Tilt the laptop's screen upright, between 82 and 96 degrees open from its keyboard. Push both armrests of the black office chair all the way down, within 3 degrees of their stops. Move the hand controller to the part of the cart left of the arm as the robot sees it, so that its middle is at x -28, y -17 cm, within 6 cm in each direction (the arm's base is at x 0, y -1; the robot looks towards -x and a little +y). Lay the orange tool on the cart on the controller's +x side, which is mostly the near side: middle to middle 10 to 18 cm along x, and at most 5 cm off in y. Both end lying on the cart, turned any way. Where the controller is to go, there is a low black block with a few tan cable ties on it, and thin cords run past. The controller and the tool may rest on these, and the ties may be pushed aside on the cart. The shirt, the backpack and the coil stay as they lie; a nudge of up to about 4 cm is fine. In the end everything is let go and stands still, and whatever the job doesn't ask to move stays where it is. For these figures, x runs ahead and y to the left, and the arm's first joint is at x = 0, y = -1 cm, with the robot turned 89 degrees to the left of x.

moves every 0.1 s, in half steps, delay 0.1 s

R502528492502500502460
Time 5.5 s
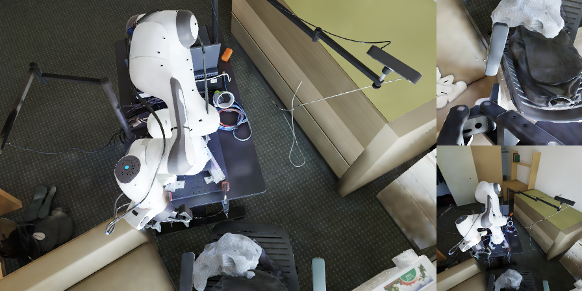C564 R466785317523596481597479512088e458702448

R503556484506500506460
R503582474508502508460
R506596466507502510460
R506602462509502512460
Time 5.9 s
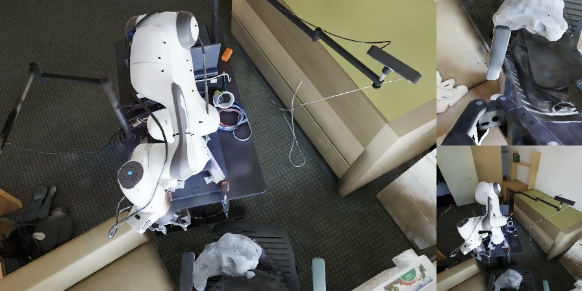C564 R467793316521596483598481511055e459700442

R506580466507500510460
R504578466507502512460
R504578464507502512465
R504586462507502512475
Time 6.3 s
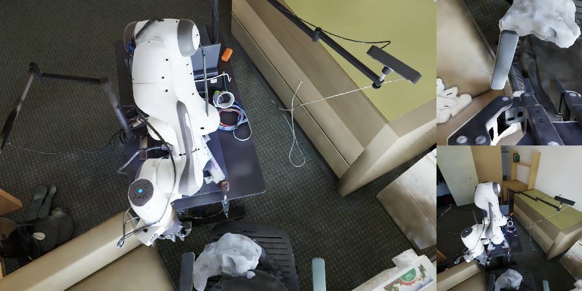C564 R467806312516598487598485510016e460695430

R504572468505502510485
R504576466507502510495
R506580462507504510500
R506586458507504510500
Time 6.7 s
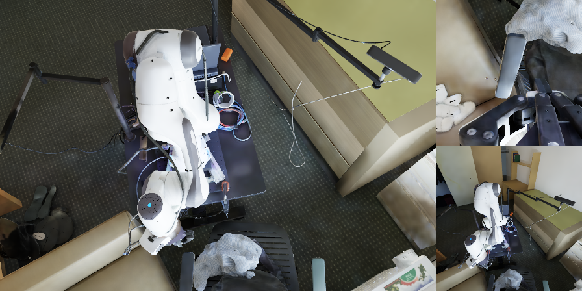C564 R468818310512599491599489510000e463692417

R506572460506504508500
R508576460507504510500
R508580458507504510500
R510588454509504510500
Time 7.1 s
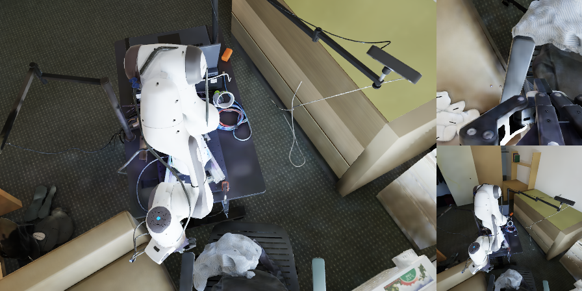C564 R468830306506600495599495509000e466692400

R508576460508504508500
R508580460506504508500
R506586460506504508500
R508584462504504506500
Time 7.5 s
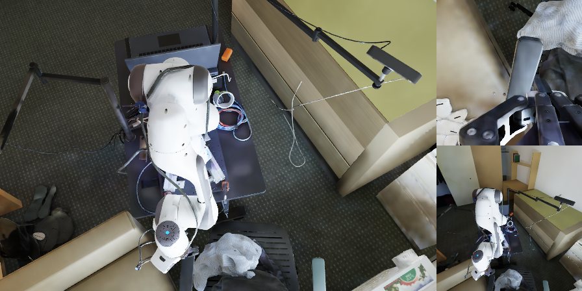C564 R468840303502600499600498508000e470694388

R508592468504504504500
R507598474
R505584478
R501582486
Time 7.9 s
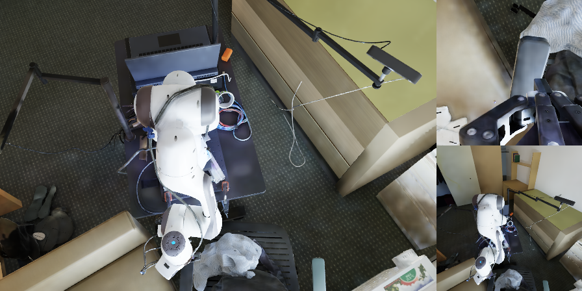C564 R470853302500600501600500506000e474699374

R499580490
R496576496
R496574500
R496572500
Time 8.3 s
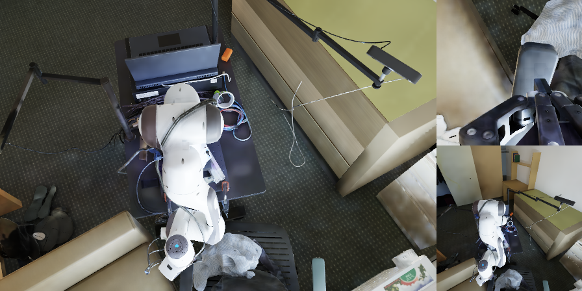C564 R470864303500600502600500506000e477705364

R498568500
R500568504
R500568506
R498552504
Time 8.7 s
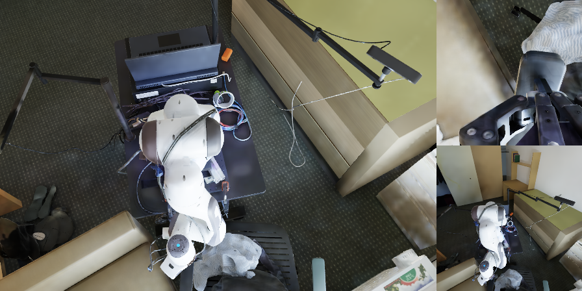C564 R470875306500600502600500506000e476710356

R498548504
R500542504
R500536504
R500532504
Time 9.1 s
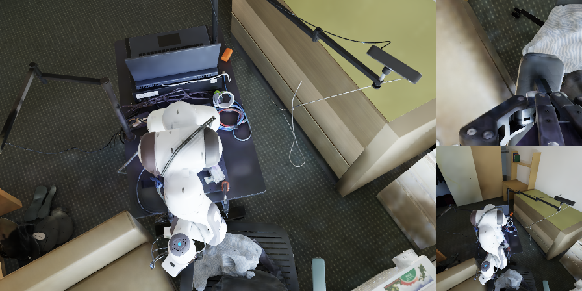C564 R470880308500600502600500506000e475714352

R498526502
R498522500
R498522500
R500528504
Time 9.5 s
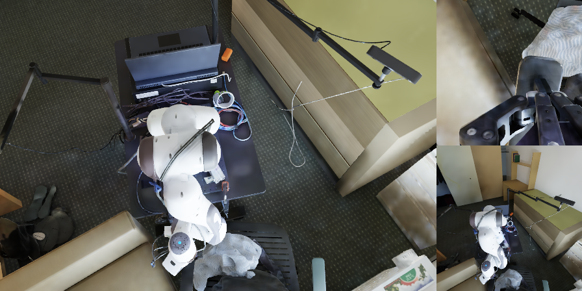C564 R470882308500600501600500506000e474715350

R500534508
R499536512
R499536514
R499536516
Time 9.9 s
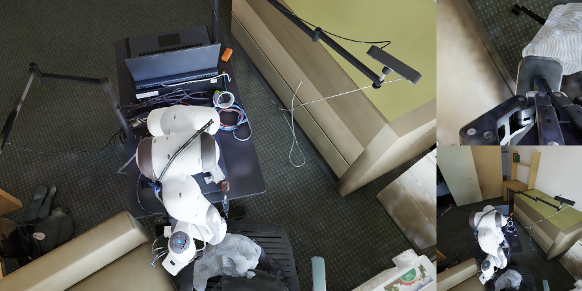C564 R470882307500600499600500506000e474716350

R499536516
R499536516
R499536516
R499536516
R499536516
R499536516
R501508512
R502480508
R508432500
R514386493
R545354482
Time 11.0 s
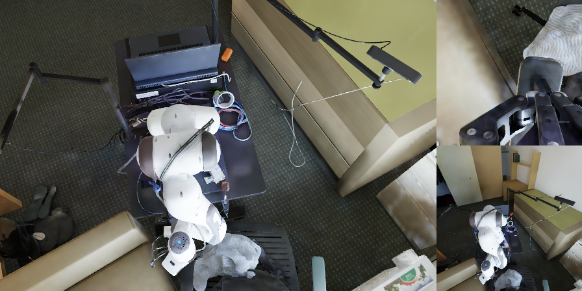C564 R469878307499600500600501507000e476712355

R577340482
R598370495500490498500
R602408507500480498500
R589442515502476498500
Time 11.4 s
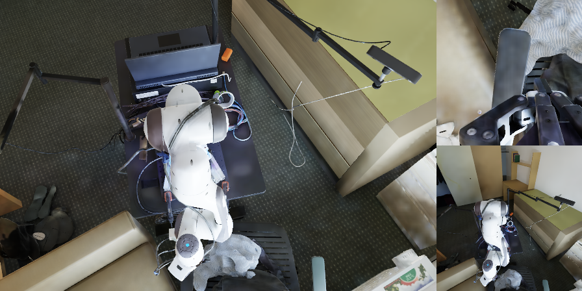C564 R484858301500600499599500514000e481703368

R583470514502478500500
R582482510504480500500
R590488507504480500500
R572488502504486500500
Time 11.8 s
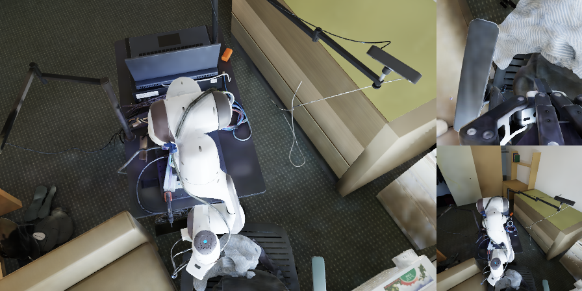C564 R495856303500600499597500524000e483701372

R574488496502486500500
R578490494502486500500
R588494493502484502500
R572496494504486502500
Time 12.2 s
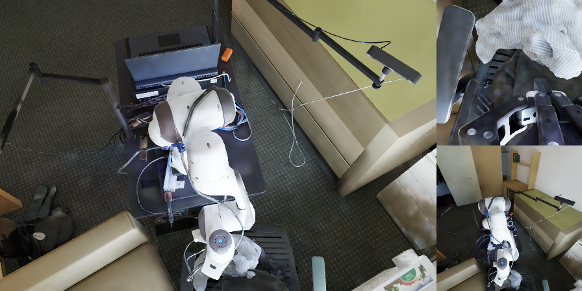C564 R507855302501600499595500532000e486701373

R576500494504486502500
R579500492504486502500
R589500491502484502500
R573500492502486502500
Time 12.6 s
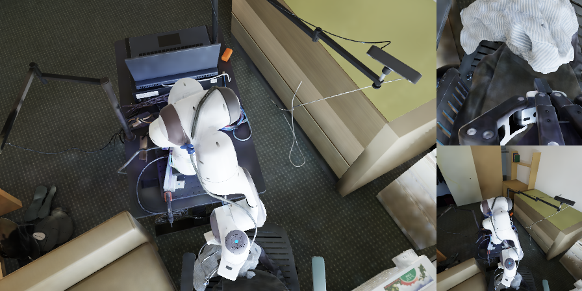C564 R518854302501600499592500540000e490702373

R577502492502486502500
R579502492504486502500
R589500489504484504500
R573500490504486504500
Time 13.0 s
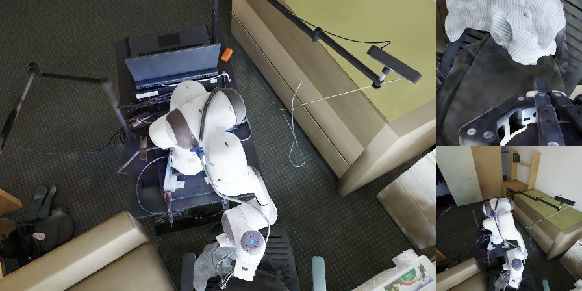C564 R532854302501600499587500549000e494704371

R577500490502486504500
R581502490502486502500
R591500489502484502500
R573500490502486502500
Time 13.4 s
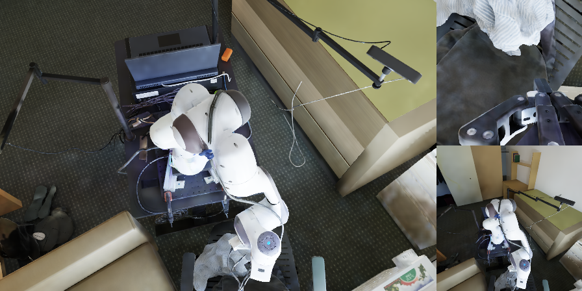C564 R542854301501600499583500555000e498706370

R577500490502486504500
R581502490502484504500
R591500489502484504500
R575500490502488504500
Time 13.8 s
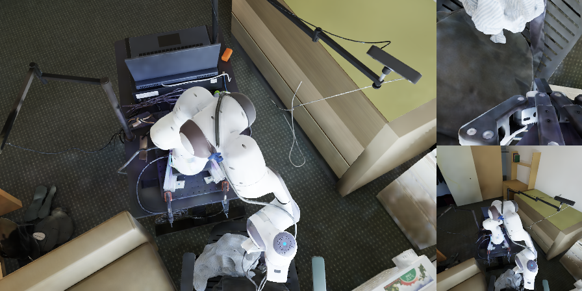C564 R556854300501600499578500563000e502709369

R577502488502486504500
R581502488502484504500
R591500487502482504500
R575500488502486504500
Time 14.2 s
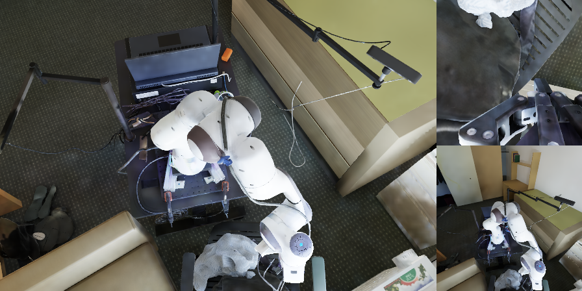C564 R567854300501600499573500569000e507713367

R579502488502484504500
R583502486502482504500
R593502487502480502500
R577502488502482502500
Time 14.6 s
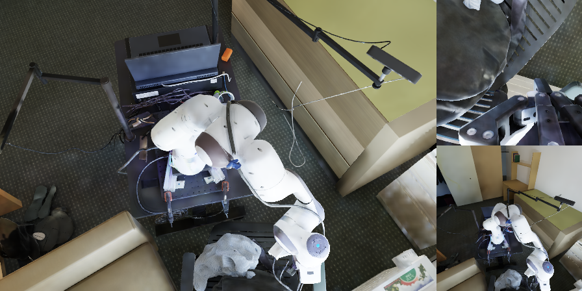C564 R579853299501600499567500574000e511717366

R579506486502478504500
R581508484502474504500
R583508484502472504500
R585526484502480502500
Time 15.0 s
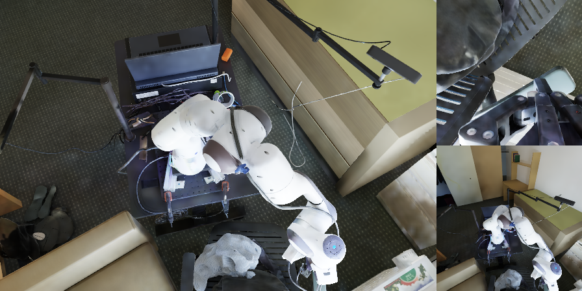C564 R591854299501600500558500581000e516723363

R585542484500486502500
R569542485500492504500
R545562490500494504500
R526576493
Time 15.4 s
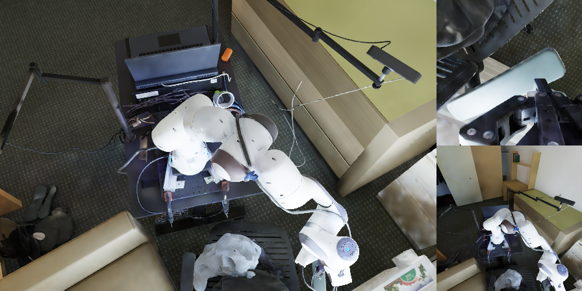C564 R599861299501600500555499584000e521730361

R512564493
R508560494
R512554497
R512552503
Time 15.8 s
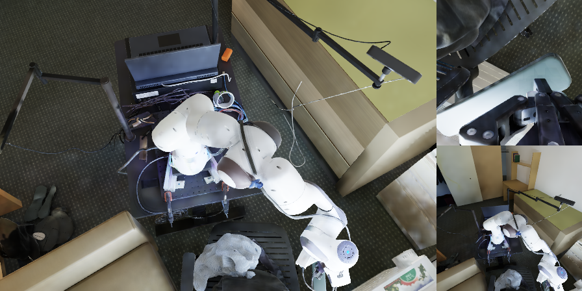C564 R599871300499600502554499584000e524736359

R514552505
R514540501
R512536501
R512532499
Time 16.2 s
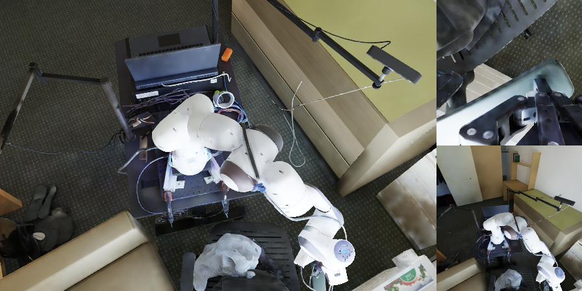C564 R599877302500600502554499584000e526740358

R510530499
R510528499
R510522497
R510520495
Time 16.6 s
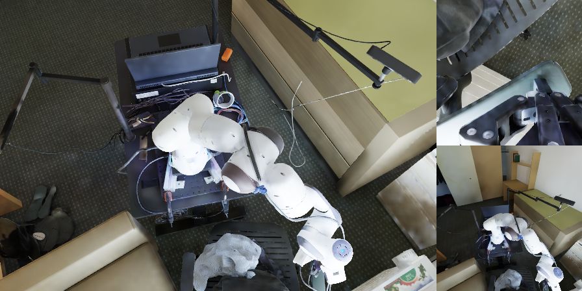C564 R599881303500600502554499584000e526741358

R508520494
R508520494
R508526496
R508526496
R508526496
R508526496
R508526496
R508526496
R508526496
R508526496
R508526496
R503480514496498500500
R498436534496492500500
R485408565496484500500
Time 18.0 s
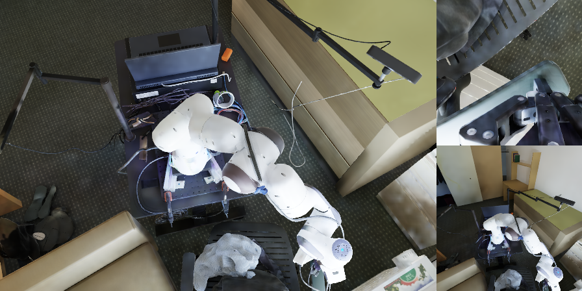C564 R600880305500600501553499585000e526738360

R469386591496478500500
R455392602498474500500
R445408603498474500500
R439424599498476500500
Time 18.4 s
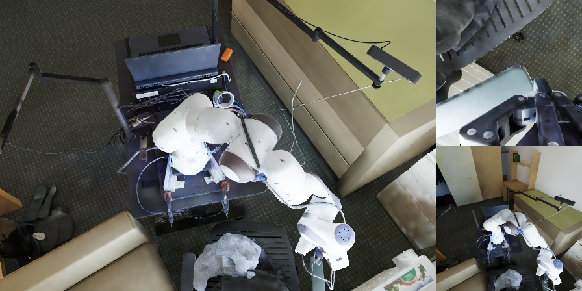C564 R599868317500600501544499590000e523729365

R446446575498480500500
R450450574496480500500
R452450574496480498500
R454446582496480498500
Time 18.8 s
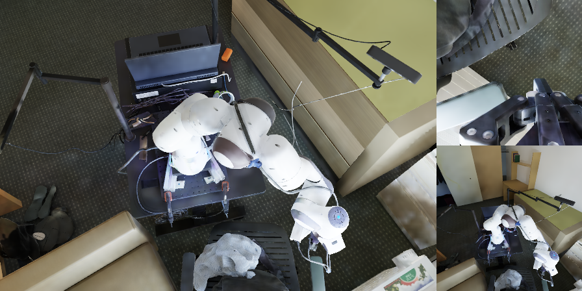C564 R593862328499600501536499593000e518718371

R460450568496482498500
R458446570496482498500
R458444572496480498500
R456442580496480498500
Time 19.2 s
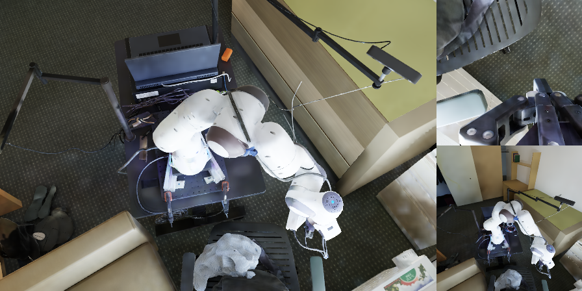C564 R588857338499600502528499596000e513711376

R461450566496482498500
R460448568496482498500
R458448570496482498500
R456444576496480498500
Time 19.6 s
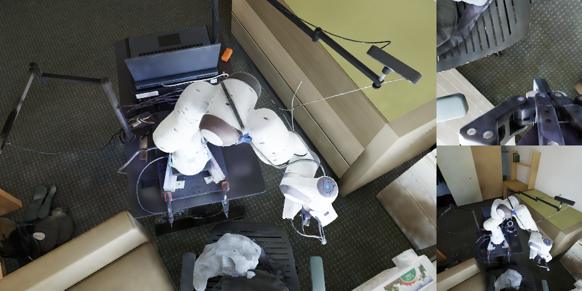C564 R584852349499600501520499598000e508705382

R463450564496484498500
R462448568496482498500
R460448572498482496500
R458446580498482496500
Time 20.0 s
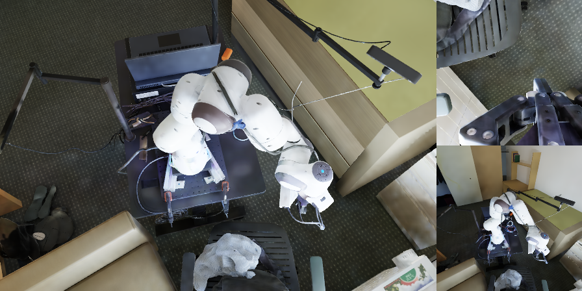C564 R579846361499600501511500599000e501700390

R463452566498484498500
R460450568498484498500
R458448572498484498500
R454444580500482498500
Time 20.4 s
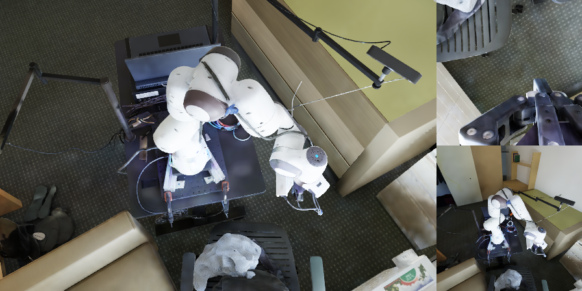C564 R576841369500600500504500600000e495696397

R459450566500484500500
R456448568498484500500
R454446570498484500500
R452446580500482500500
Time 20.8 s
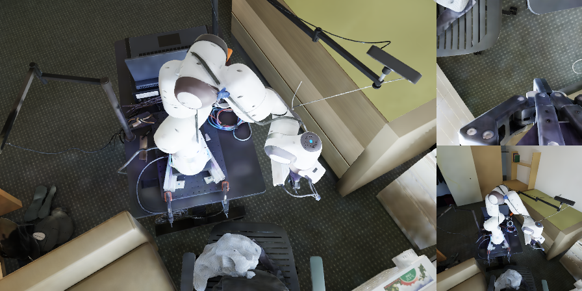C564 R572836380500600500496500600000e487693404

R457452566500484500500
R455450566498484500500
R454450568498482500500
R452448578498480500500
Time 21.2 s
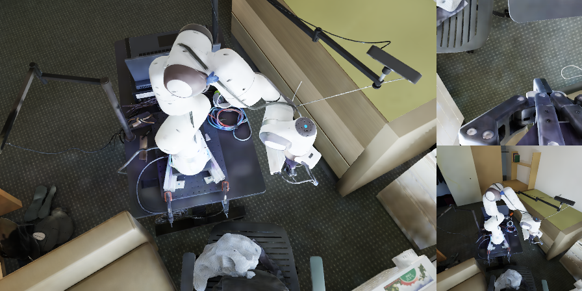C564 R568831390500600500488500599000e478692412

R459454566500484500500
R455452566500482500500
R452452568500480498500
R450450576500478498500
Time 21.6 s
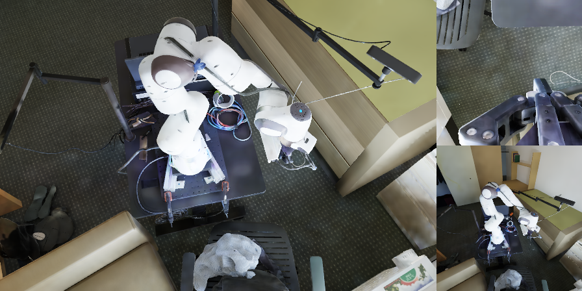C564 R563825401499600500479499598000e468692418

R457456562498482498500
R455456564498480498500
R453456566498478498500
R450454576500476498500
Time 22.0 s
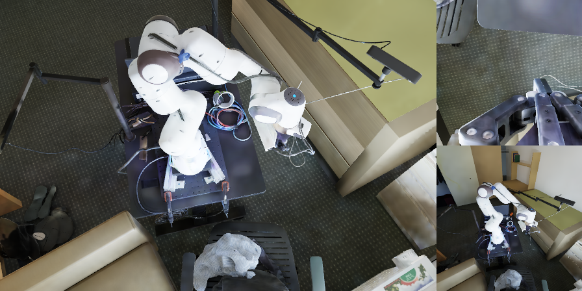C564 R558820411499600500469500595000e457694421

R457460562500480498500
R455460562500482498500
R451460564500482498500
R446458573500480500500
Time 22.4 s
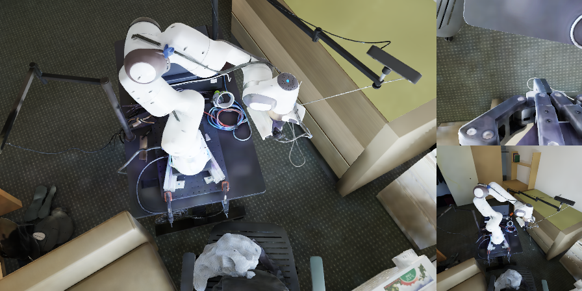C564 R552814423499600500459500591000e445697422

R455464562500484498500
R453462562500482498500
R451462564500482498500
R446460571500480498500
